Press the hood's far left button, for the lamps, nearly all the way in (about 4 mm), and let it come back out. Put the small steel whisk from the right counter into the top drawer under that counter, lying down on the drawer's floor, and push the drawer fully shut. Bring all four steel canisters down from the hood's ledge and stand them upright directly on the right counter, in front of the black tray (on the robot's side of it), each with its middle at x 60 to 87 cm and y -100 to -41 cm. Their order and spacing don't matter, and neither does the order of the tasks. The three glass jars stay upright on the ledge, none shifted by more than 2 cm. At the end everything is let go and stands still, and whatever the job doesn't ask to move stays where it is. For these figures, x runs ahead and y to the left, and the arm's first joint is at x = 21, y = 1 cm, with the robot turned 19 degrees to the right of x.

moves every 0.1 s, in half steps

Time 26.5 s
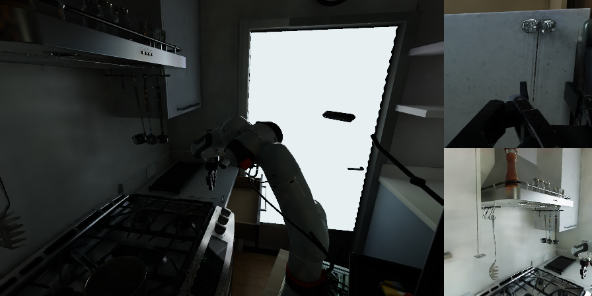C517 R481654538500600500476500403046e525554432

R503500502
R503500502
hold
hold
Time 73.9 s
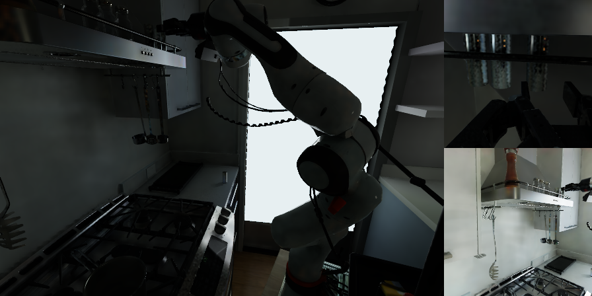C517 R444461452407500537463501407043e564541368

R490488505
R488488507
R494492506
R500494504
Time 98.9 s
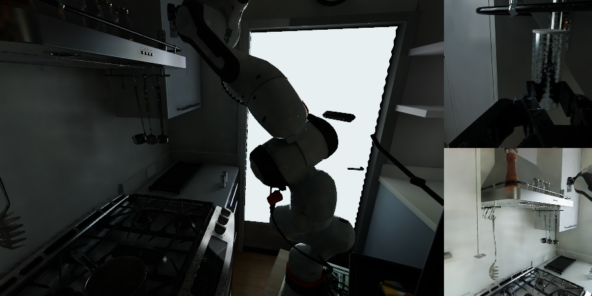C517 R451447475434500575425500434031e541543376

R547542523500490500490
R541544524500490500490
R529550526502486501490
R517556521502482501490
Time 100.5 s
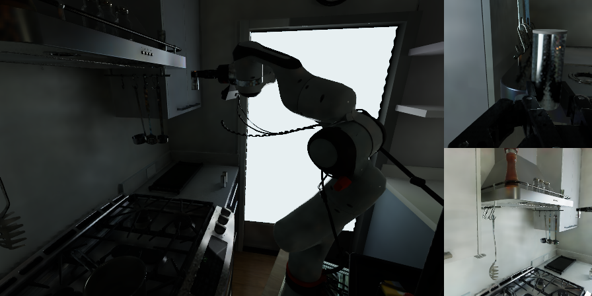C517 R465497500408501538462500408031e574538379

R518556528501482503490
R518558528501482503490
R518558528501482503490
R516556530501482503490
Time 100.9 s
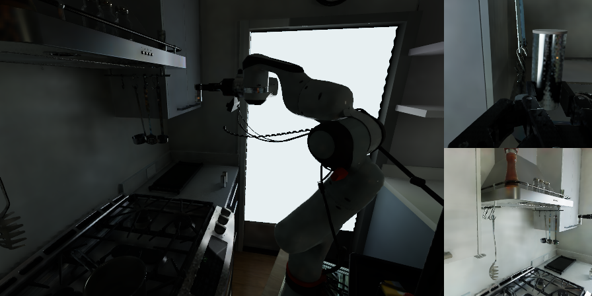C517 R467510506403501526474500403031e576536384

R518554531501488503490
R516556530501492503490
R515554529501494503490
R516556530
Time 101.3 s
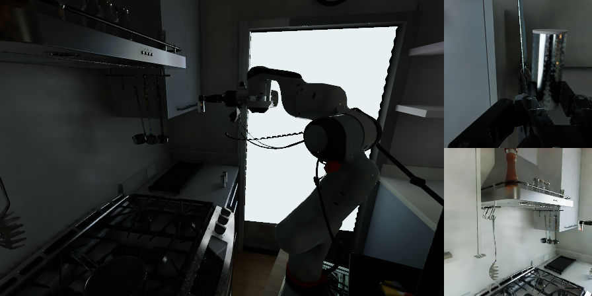C517 R469523512402501520480500402031e576535389

R519556534
R516554530
R516554530
R517554532
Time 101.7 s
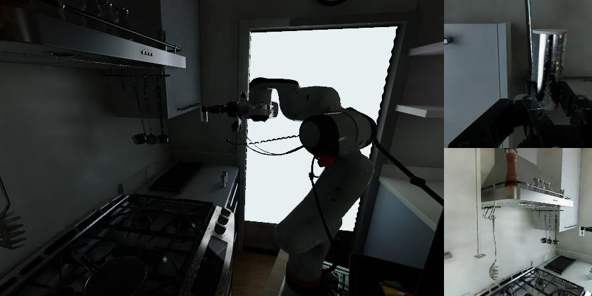C517 R472536519402501520480500402031e575535394

R517556532
R515554531
R516554530
R518554531
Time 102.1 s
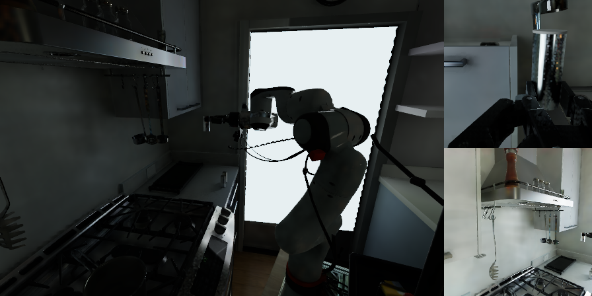C517 R474549525402501520480500402031e573534399

R517554532
R516554534
R516554534
R519552534
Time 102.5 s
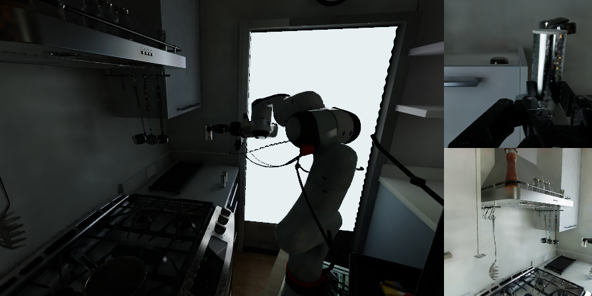C517 R477562532402501520480500402031e570535406

R520552532
R517554532
R516554534
R518554535
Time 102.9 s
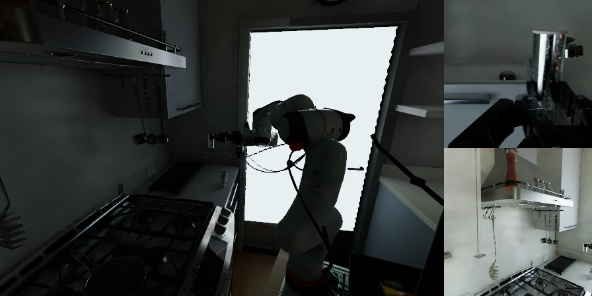C517 R479576538402501520480499402031e566536414

R518552535
R518552535
R518552535
R518552535
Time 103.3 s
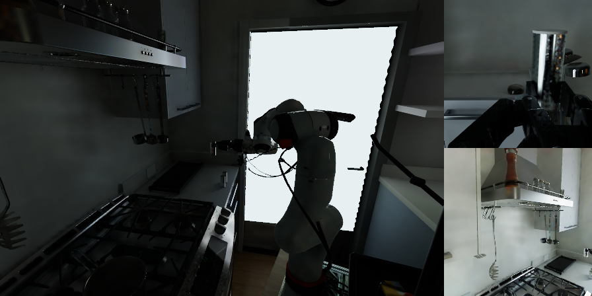C517 R482589544402501520480499402031e562538424

R518552535
R517552537
R517552537
R517552537
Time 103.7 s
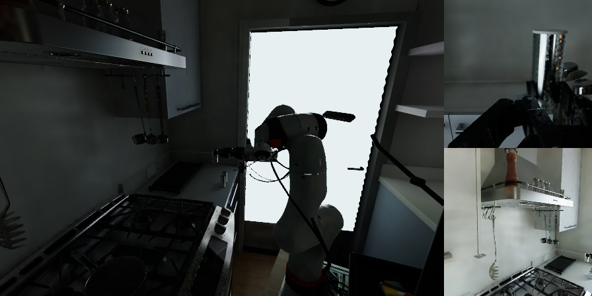C517 R484602551402501519481499402031e558542434

R518550535
R518550538
R518552538
R518554538
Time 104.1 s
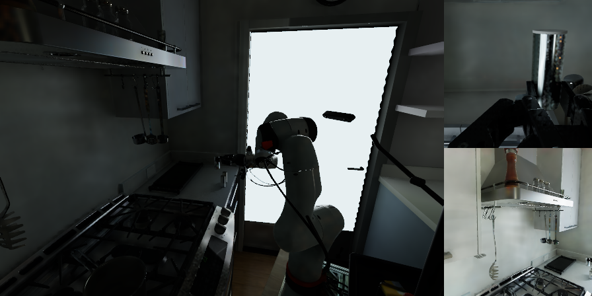C517 R486615557402501519481499402031e555548444

R517552537
R517550537
R517550537
R517552537
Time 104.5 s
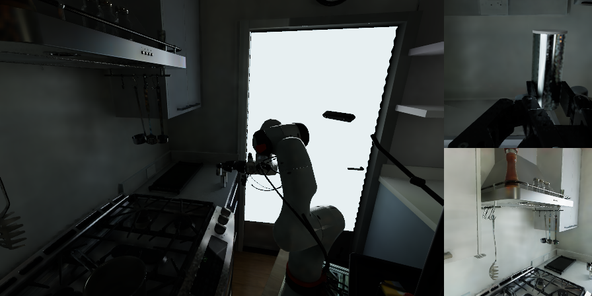C517 R489628564402501519481499402031e552556454

R515554531
R513556528
R513556525
R512558522
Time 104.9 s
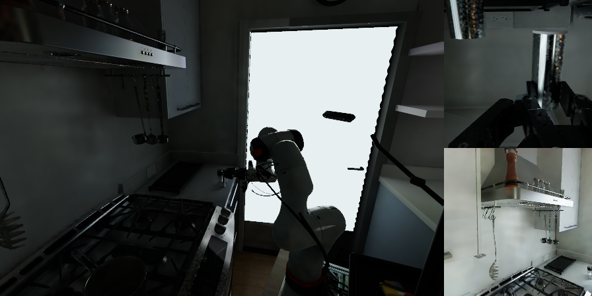C517 R490642568402501519481499402031e551565462

R510554518
R507544512
R507530512
R508522510
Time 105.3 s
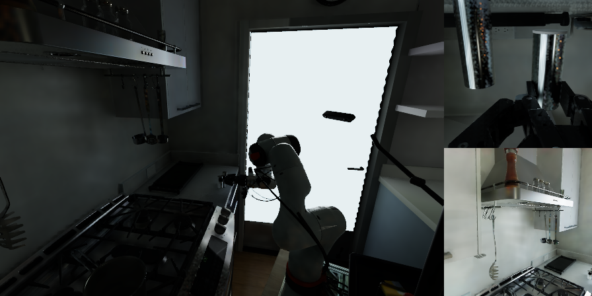C517 R491653569402501519481499402031e551572467

R506518509
R506514506
R506508506
R507504507
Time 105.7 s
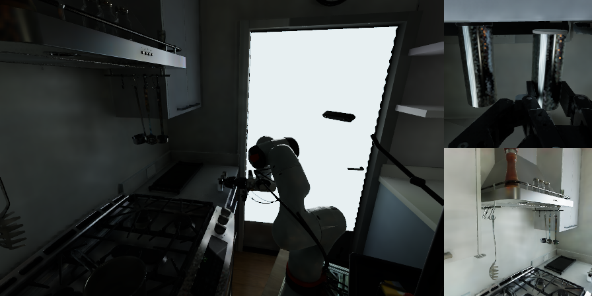C517 R491657569402501519481499402031e551575469

R507500507
R506502506
R506502506
R506504506
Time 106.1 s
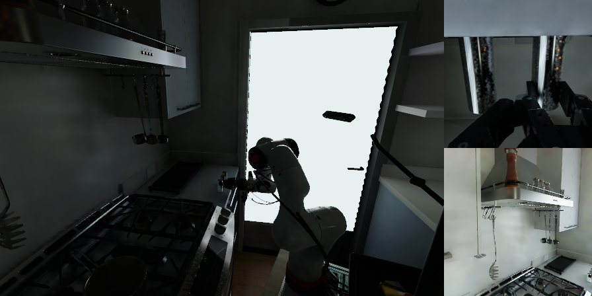C517 R491659569402500519481499402031e551576470

R507502507
R507502507
R506502506
R506502506
R506502506
R506502506
R506502506
R506502506
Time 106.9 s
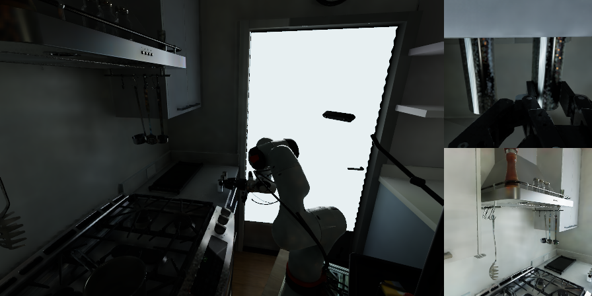C517 R491659569402500519481499402031e551576470

R506502506503502499518
R506502506503502499518
R507502507501502498518
R506494506502502501510
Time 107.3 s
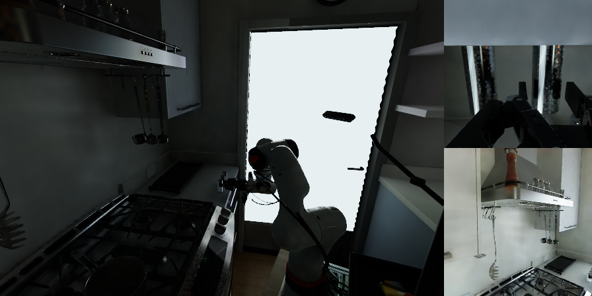C517 R491660570402500519481500402048e551577470

R506492506
R502496501
hold
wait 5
R513454494
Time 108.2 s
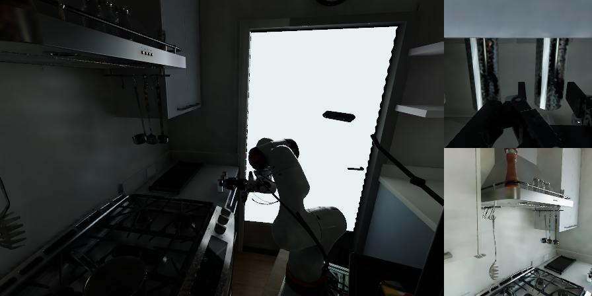C517 R491658570402499520480500402049e551575469

R528408490
R526378474
R512388460
R487410446
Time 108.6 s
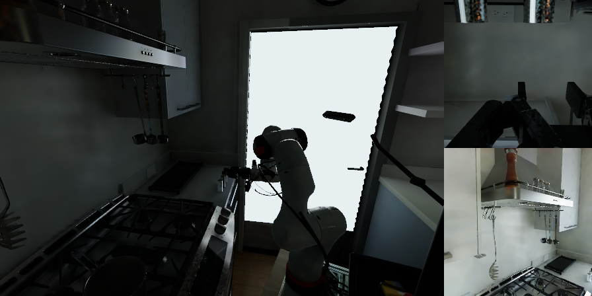C517 R495636565402499520480501402049e555560458

R480410442
R481404440
R484404440
R483408441
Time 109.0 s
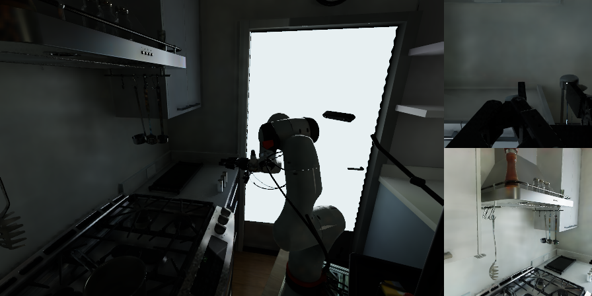C517 R491615553402499520480501402049e558546441

R483406441
R483404441
R483404441
R482406443
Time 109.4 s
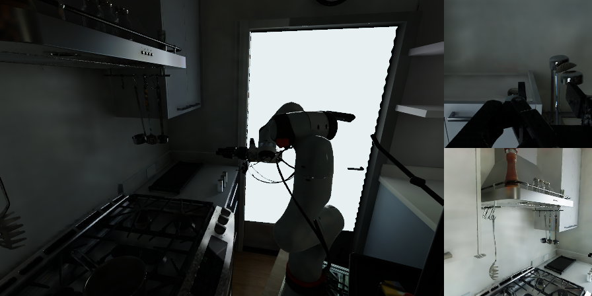C517 R487594541402499520480501402049e563538423

R480406442
R480406442
R482406443
R484406444
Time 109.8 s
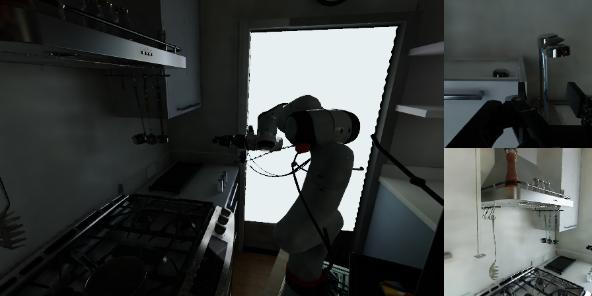C517 R483574528402499520480501402049e571535405

R482406443
R482406443
R482406443
R481406445
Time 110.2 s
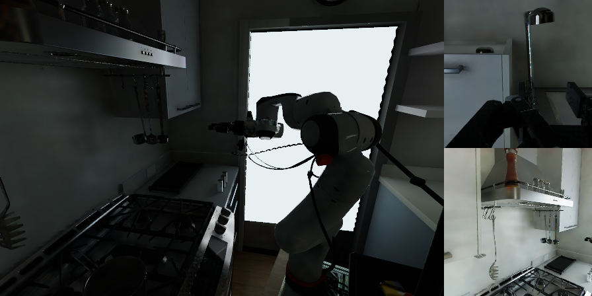C517 R479554516402499520480501402049e577535391

R481404445
R480404446
R483404446
R482404448498506499500
